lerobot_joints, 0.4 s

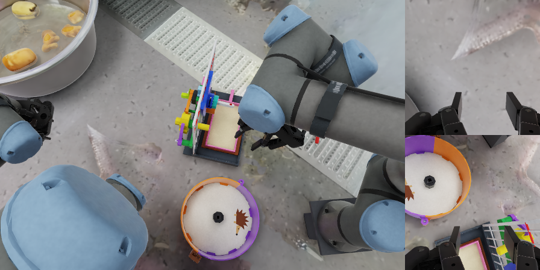R joints -34 -94 -104 -231 -115 91, 238 -68 367, -17 50 -85, 55 76 35, 52. L joints -44 -75 -140 -47 84 -219, 352 518 257, 16 2 -99, -98 11 -16, 51. Camera 43 84 973, 34 -6 -94, -8 -100 3
{"right_j1.pos": -34.1, "right_j2.pos": -93.8, "right_j3.pos": -104.5, "right_j4.pos": -231.1, "right_j5.pos": -115.1, "right_j6.pos": 90.8, "right_grip.pos": 59, "left_j1.pos": -43.8, "left_j2.pos": -75.2, "left_j3.pos": -140.4, "left_j4.pos": -47.4, "left_j5.pos": 84.1, "left_j6.pos": -218.7, "left_grip.pos": 59}

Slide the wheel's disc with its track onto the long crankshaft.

{"right_j1.pos": -17.7, "right_j2.pos": -105.1, "right_j3.pos": -107.3, "right_j4.pos": -224.5, "right_j5.pos": -106.0, "right_j6.pos": 82.5, "right_grip.pos": 59, "left_j1.pos": -43.8, "left_j2.pos": -75.2, "left_j3.pos": -140.4, "left_j4.pos": -47.4, "left_j5.pos": 84.1, "left_j6.pos": -218.7, "left_grip.pos": 58}
